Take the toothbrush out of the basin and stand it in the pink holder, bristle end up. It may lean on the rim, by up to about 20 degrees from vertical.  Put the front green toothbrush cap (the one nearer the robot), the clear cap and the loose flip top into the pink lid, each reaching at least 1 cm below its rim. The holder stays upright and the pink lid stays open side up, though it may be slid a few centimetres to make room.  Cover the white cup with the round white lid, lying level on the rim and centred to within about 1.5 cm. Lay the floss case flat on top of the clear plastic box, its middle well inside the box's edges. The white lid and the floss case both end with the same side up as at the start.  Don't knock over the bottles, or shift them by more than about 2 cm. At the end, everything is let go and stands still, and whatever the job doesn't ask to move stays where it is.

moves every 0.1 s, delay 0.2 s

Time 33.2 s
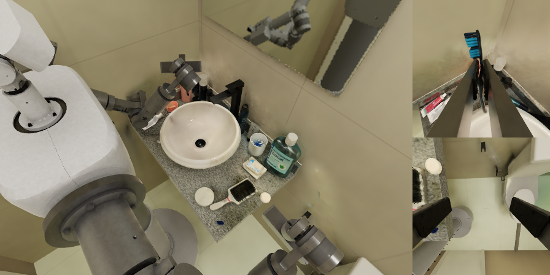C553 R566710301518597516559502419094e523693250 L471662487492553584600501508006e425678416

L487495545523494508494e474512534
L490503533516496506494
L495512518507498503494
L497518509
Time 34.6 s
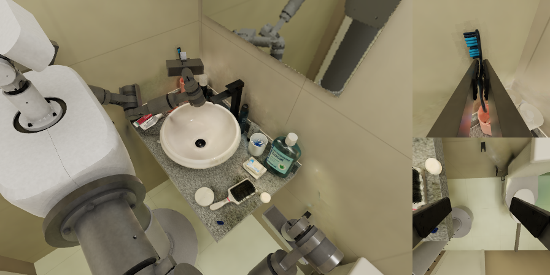C553 R566710301518597516559502419094e523693250 L466668509478521595598508520006e413685428

L499534500
L500536500498500500494
L500536500
L500534500498500500494
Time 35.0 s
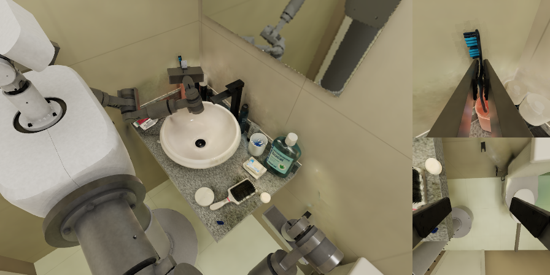C553 R566710301518597516559502419094e523693250 L466682509478522595598508520006e410687426

L500532500
L500525500
L500519499
L500510500500500500514
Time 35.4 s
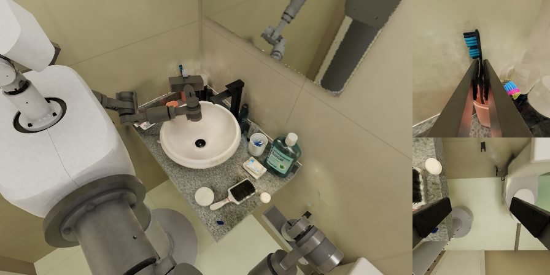C553 R566710301518597516559502419094e523693250 L465693509478524595598508521006e408689424

L500503500500500500514
L500500500500500500506
hold
hold
